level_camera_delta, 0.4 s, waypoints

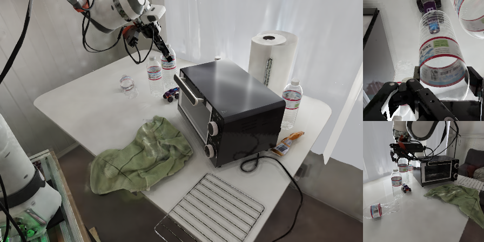R -89 406 948, 37 92 12, -33 1 94, 63. Camera 608, -5 62 78, 100 7 0

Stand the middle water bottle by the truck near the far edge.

R527492595502500498461
